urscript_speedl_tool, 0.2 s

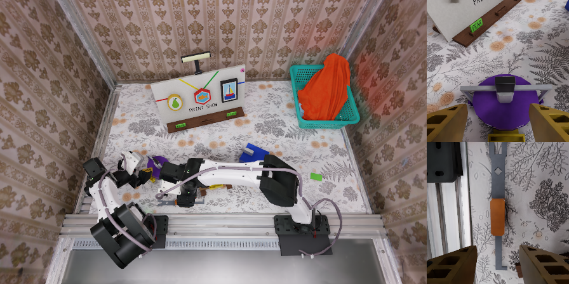R -130 875 258, -24 97 -5, 0 5 100, 37. L -292 843 377, 54 52 67, 77 4 -64, 54. Camera 949, -2 87 49, 100 3 0

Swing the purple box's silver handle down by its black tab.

speedl(in_tool([0.000, 0.000, 0.000, 0.00, 0.00, 0.00]), a=5) # right
rq_move(150) # right
speedl(in_tool([0.003, 0.000, 0.031, 0.00, -0.02, 0.01]), a=5) # left
rq_move(106) # left
